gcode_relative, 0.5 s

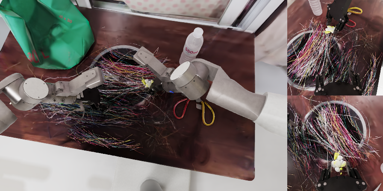R 448 94 97, 23 40 -89, 87 -49 0, 43. L 361 247 120, 27 -58 -77, -90 -43 0, 69. Camera 184 81 767, 31 5 -95, 17 -99 0

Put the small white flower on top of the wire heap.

T1 G91 G1 X59.3 Y79.7 Z-29.1 A3.5 B-1.8 C-5.6 S32.6
T2 G91 G1 X0.0 Y0.0 Z0.0 A0.0 B0.0 C0.0 S70.2
